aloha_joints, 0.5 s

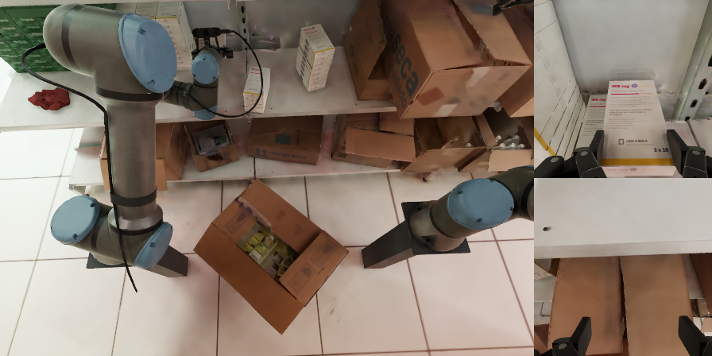R joints -74 -54 -111 -78 84 14, 372 -538 423, 49 1 -87, 0 -100 -1, 88. L joints -108 -129 -112 28 107 -11, 671 196 93, 86 2 -50, 2 -100 0, 67. Camera -210 27 853, 42 0 -91, -4 -100 -1
[-1.892, -2.254, -1.961, 0.492, 1.876, -0.188, 0.76, -1.290, -0.939, -1.934, -1.360, 1.464, 0.245, 1.00]

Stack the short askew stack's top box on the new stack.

[-1.798, -2.307, -1.965, 0.562, 1.796, -0.136, 0.76, -1.290, -0.939, -1.934, -1.360, 1.464, 0.245, 1.00]
